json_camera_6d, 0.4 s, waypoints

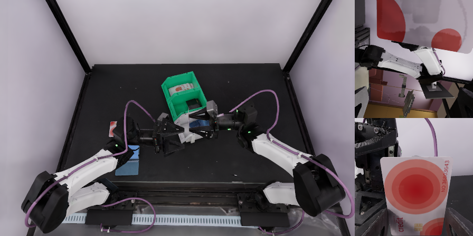R 55 17 802, -100 2 8, 3 -84 54, 53. L 11 71 758, 100 2 -7, -3 -68 -73, 86. Camera 970, -2 -51 -86
{"right": {"position": [0.055, 0.017, 0.802], "rotation": [-0.074, -0.545, -0.835, 0.030, -0.838, 0.544], "gripper": 0.053}, "left": {"position": [0.011, 0.071, 0.758], "rotation": [0.059, -0.733, 0.678, -0.035, -0.680, -0.732], "gripper": 0.086}}

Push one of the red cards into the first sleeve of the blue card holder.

{"right": {"position": [0.055, 0.017, 0.798], "rotation": [-0.062, -0.530, -0.846, 0.017, -0.848, 0.530], "gripper": 0.052}, "left": {"position": [0.026, 0.060, 0.753], "rotation": [0.032, -0.755, 0.655, -0.056, -0.656, -0.753], "gripper": 0.086}}
